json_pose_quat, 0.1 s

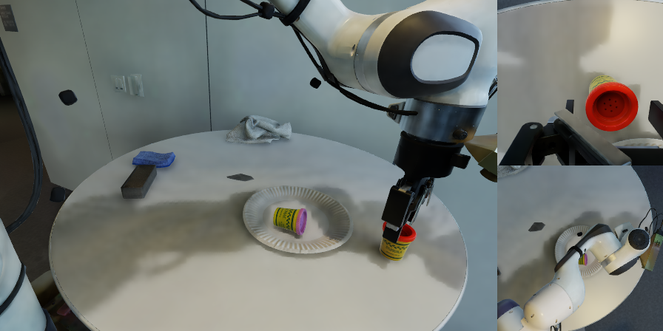R 375 -463 59, 0 0 -100, -91 41 0, 75. Camera -51 -359 339, 83 35 -43, 40 -92 2
{"arm": {"position": [0.375, -0.463, 0.059], "rotation": [0.002, 0.545, -0.838, -0.002], "gripper": 0.075}}

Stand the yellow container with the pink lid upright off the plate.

{"arm": {"position": [0.372, -0.436, 0.108], "rotation": [-0.044, 0.576, -0.815, -0.043], "gripper": 0.074}}
